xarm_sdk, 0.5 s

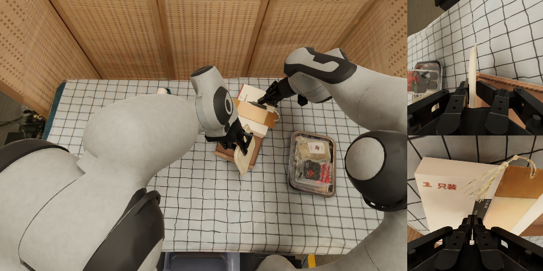R 650 -212 65, -1 55 -83, -98 18 13, 1. L 407 -113 124, -41 -46 -79, 13 83 -55, 11. Camera 164 18 871, 36 1 -93, 5 -100 1
right.set_servo_cartesian([650.5, -211.6, 65.0, 171.4, 32.7, -104.9])
right.set_gripper_position(15)
left.set_servo_cartesian([406.7, -112.5, 123.9, -145.2, -16.4, 160.2])
left.set_gripper_position(113)

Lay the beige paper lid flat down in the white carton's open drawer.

right.set_servo_cartesian([650.0, -212.3, 65.0, 171.4, 32.7, -104.8])
right.set_gripper_position(1)
left.set_servo_cartesian([422.1, -107.1, 118.9, -146.4, -15.0, 160.8])
left.set_gripper_position(352)
